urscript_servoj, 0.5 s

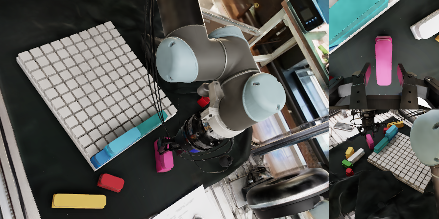R joints -7 -57 67 -99 -91 -167, 721 7 76, 1 0 -100, 34 94 0, 50. Camera 775 -386 768, -21 52 -83, 40 82 41
servoj([-0.1301, -0.9970, 1.1651, -1.7282, -1.5839, -2.9134])
rq_move(109)

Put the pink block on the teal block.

servoj([-0.1301, -0.9752, 1.2369, -1.8216, -1.5839, -2.9120])
rq_move(108)
